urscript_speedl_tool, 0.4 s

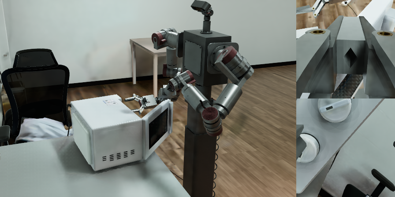R -137 804 2064, -89 0 -45, -35 -64 68, 75. L 84 671 1834, -10 51 85, 99 2 11, 0. Camera 977, 0 34 94, 100 0 0

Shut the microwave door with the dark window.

speedl(in_tool([0.000, 0.000, 0.000, 0.00, 0.00, 0.00]), a=5) # right
rq_move(22) # right
speedl(in_tool([-0.107, 0.043, 0.032, -0.03, 0.20, 0.02]), a=5) # left
rq_move(255) # left
